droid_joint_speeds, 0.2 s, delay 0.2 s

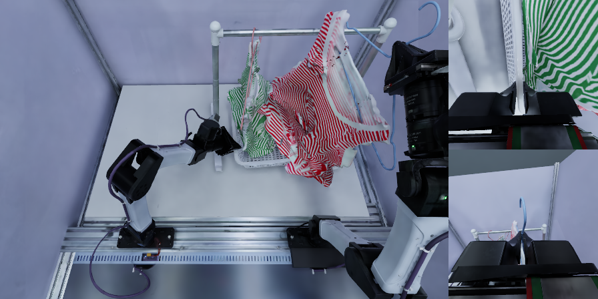R joints -1 60 117 -35 0 4, 205 -307 661, 92 -1 38, 1 -100 -6, 4. L joints -37 105 55 15 11 -58, 344 -27 93, 53 -63 -56, 0 -66 75, 14. Camera -175 3 951, 51 2 -86, 0 -100 -2

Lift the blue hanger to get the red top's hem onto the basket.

[0.28, -0.50, -0.99, 0.48, 0.28, -0.11, 1.00, 0.00, 0.00, 0.00, 0.00, 0.00, 0.00, 1.00]
